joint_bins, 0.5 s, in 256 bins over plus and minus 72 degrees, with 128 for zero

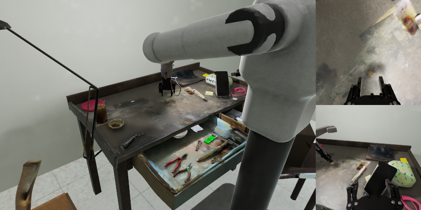R joints -41 11 32 -121 17 9 33, 360 -351 169, 94 21 -28, 22 -98 -1, 70. L joints -74 1 96 -46 -82 54 1, 563 -39 55, 24 -24 -94, -71 -70 -1, 43. Camera -220 626 542, 70 -54 -48, -61 -79 0

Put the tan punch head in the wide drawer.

128 128 128 128 128 128 128 255 135 120 129 142 130 122 128 161
